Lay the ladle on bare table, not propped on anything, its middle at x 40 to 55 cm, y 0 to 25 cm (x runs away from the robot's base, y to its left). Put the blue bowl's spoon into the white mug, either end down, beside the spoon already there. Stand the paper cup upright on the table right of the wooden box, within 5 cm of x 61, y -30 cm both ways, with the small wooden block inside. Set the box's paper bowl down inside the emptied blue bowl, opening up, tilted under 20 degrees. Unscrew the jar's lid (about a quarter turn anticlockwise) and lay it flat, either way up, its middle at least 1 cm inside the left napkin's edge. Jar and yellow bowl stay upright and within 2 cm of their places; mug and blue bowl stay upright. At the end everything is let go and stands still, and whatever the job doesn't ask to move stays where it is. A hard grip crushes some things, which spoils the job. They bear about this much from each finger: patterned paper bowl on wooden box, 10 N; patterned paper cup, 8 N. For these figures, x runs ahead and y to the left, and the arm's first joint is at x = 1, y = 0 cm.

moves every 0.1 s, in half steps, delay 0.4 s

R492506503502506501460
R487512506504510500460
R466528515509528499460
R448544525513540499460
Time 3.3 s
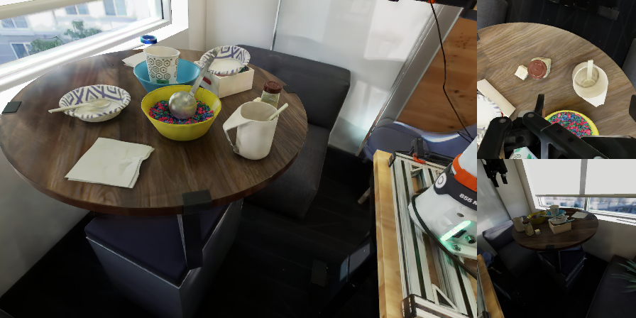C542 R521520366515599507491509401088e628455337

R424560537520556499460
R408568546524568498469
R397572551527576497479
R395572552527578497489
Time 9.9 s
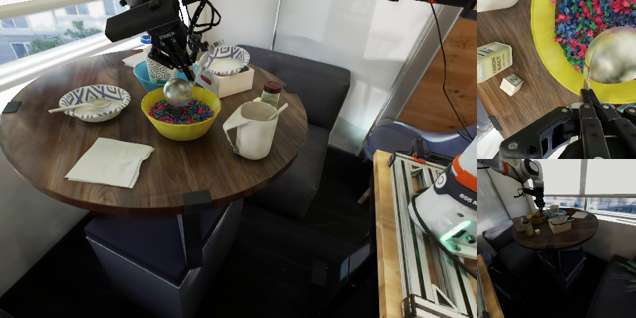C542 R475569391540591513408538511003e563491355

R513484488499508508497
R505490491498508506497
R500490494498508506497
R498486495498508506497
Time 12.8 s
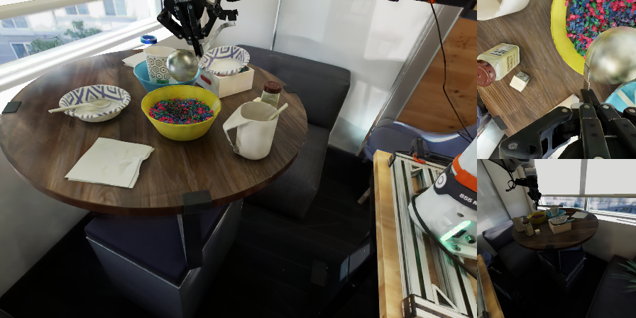C542 R480556389525596513404523513003e580472352

R664458445486424542497
R667466444488424543497
R666472446488424543497
R663502449490426543497
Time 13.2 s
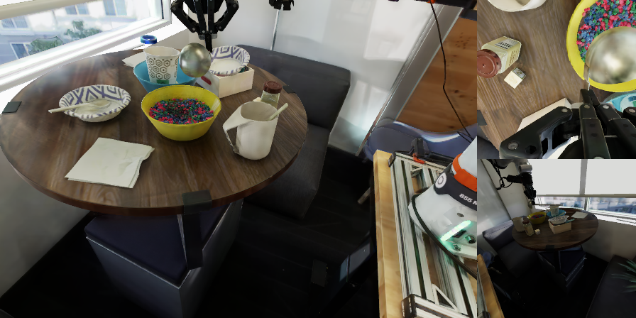C542 R487551385509599511401511487003e596463349

R655528448489426545497
R640568448488432543497
R622596448489438541497
R591612458488454536497
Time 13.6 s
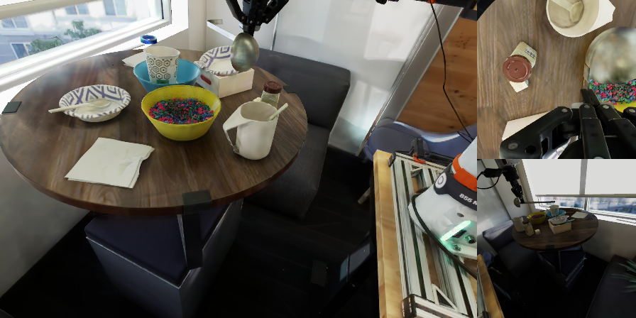C542 R506544378489599501412491453003e625455340

R563616464487464534497
R533616474485478528497
R515616482484486526497
R502606490485492522497
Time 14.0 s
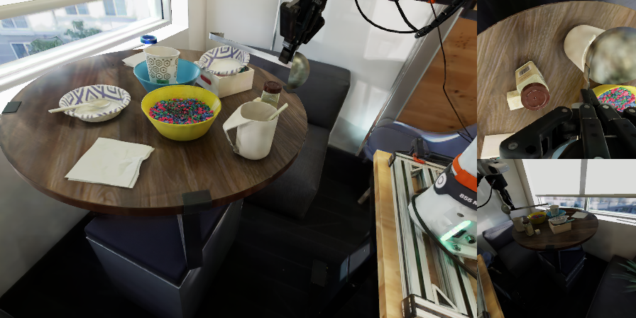C542 R525551373474596488434474429003e648457337

R495600496489494517497
R493590502492496514497
R492582503494496511497
R493576506496496509497
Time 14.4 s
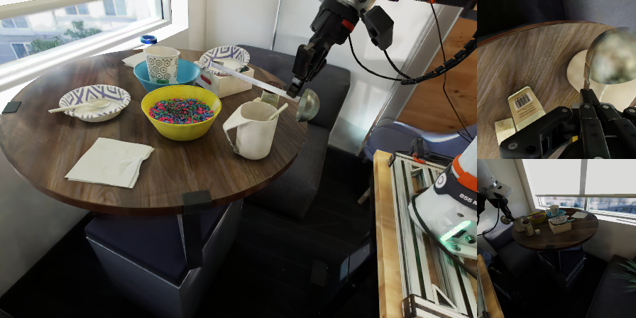C542 R530567370464590476446459427003e652458342

R495570507497496507497
R497556507500498506497
R498546510
R499536508506498502497
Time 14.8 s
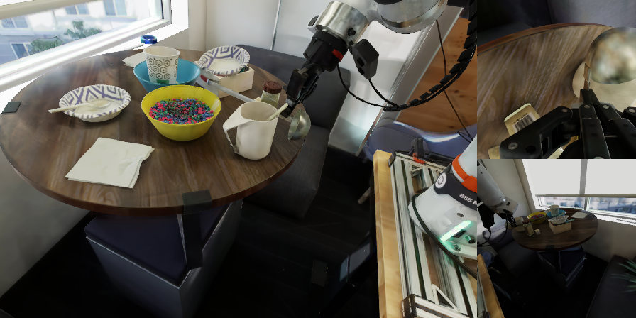C542 R529578369459586469449450430003e644457351

R502530507507498503497
R504522506507498503497
R507518505506498502497
R507514505506498502497e494500500
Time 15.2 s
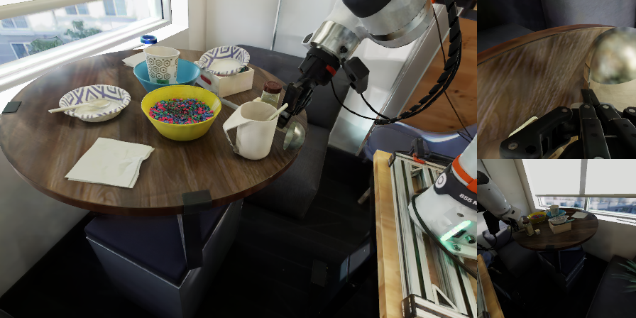C542 R528585369457584466451447431003e637457355

R507512505
R507512505
R509512504
R509512504
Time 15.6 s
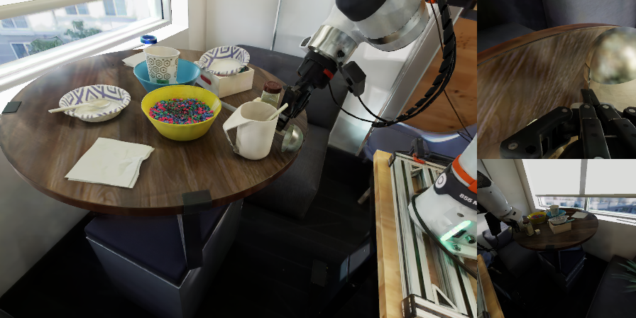C542 R527587370457584466451447431003e635457355

R508510501
R507506498
R506504496
R502500494
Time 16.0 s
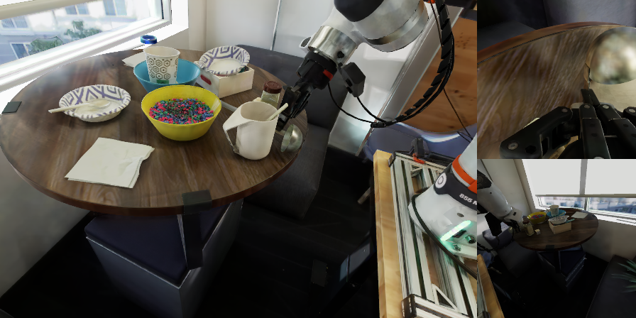C542 R527587370456584467452447430003e634457355

R500498496
R499496497
R499496497
R500496500
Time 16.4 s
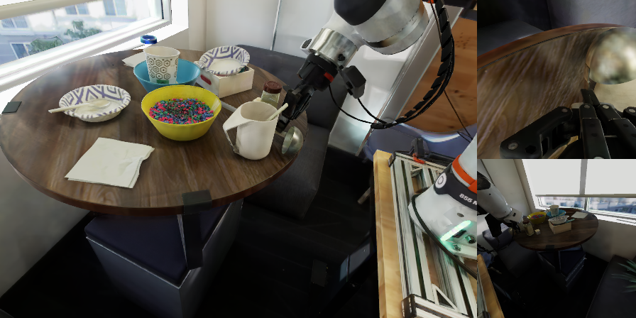C542 R528589371457584468452449429003e634456355

R500496500
R500496500
R500496500
hold
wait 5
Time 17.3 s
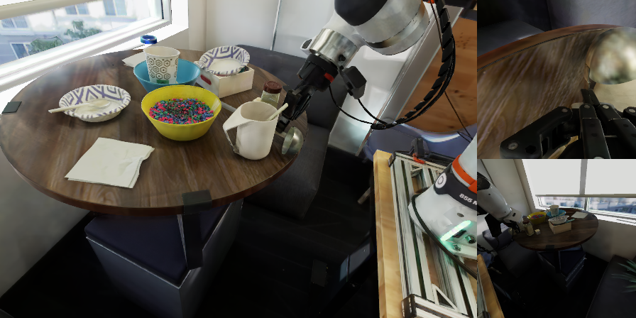C542 R528588370456584468452448429003e634457355

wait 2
R500500500500500500521
R500500500500500500521
R500500500500500500519
R500500500500500500510
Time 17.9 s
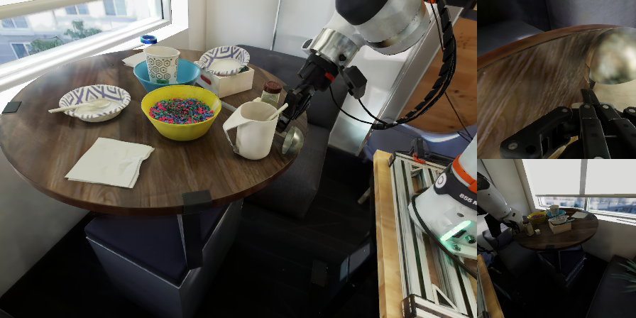C542 R528588370456584468452448429003e634457355

hold
hold
hold
hold
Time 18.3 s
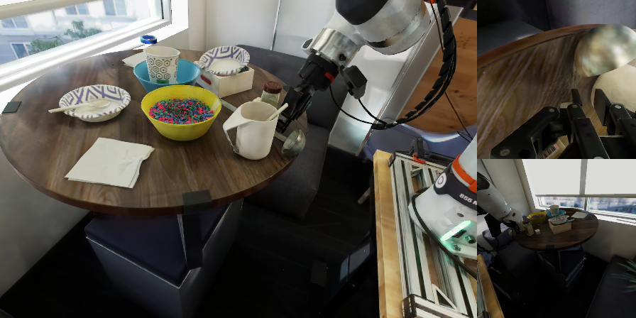C542 R528588370456584468452448429023e634457355

hold
hold
hold
R507490505
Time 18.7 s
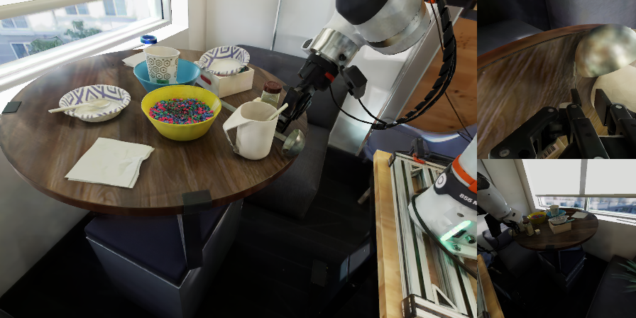C542 R528588370456584468452448429024e635457355

R514476509
R524446520
R534420524
R538380529501500496500
R539352532504500495500
R523348535516502487526
R507356537527502480526
R479396539532498482540
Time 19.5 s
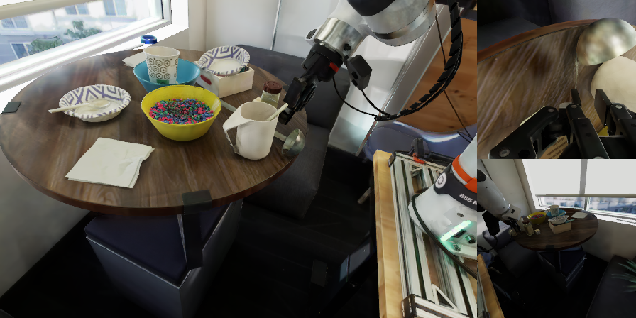C542 R530582374456584469453449428024e642457353

R456438543534492485540
R423486556531484497540
R396520570530476505535
R368542582533468515525
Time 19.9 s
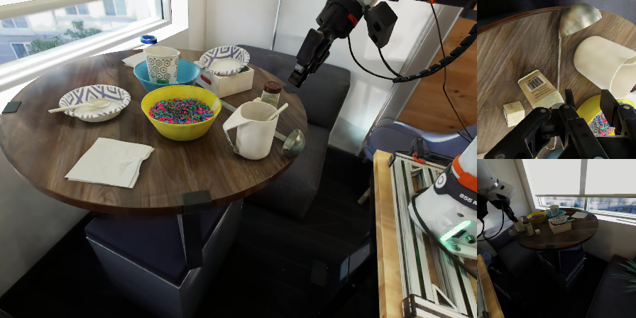C542 R532560379457587475453455424040e656460344

R348552585533462521516
R340556589534460524507
R335554591536460524500
R337548592536460524500
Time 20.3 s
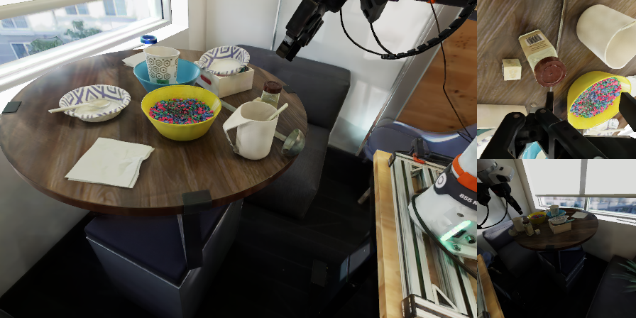C542 R522553385454588486460465415076e651458344

R373536574530470516500
R368532576534470517500
R362532569533466521500
R351534572533462525500
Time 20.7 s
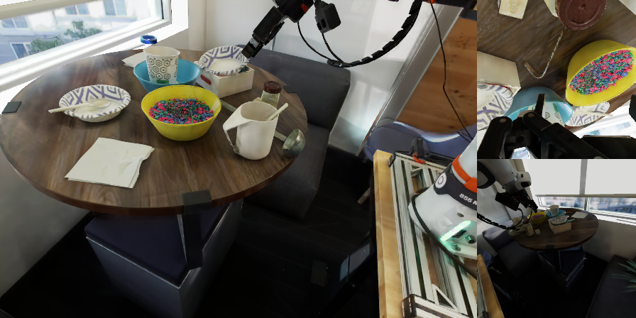C542 R502558395443581487482472406088e631456352

R358536568530466522500
R371540564528468517500e346568499
R398540549522476510500e381558508
R421536534514480508500
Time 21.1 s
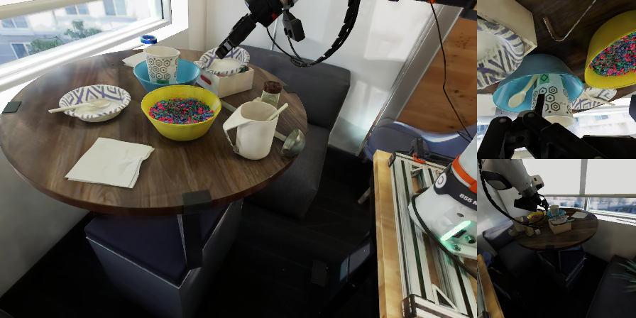C542 R486561404434574489498484401088e609458350

R446528518507486505500
R463520507503490503500
R472516500501494503500
R478514496
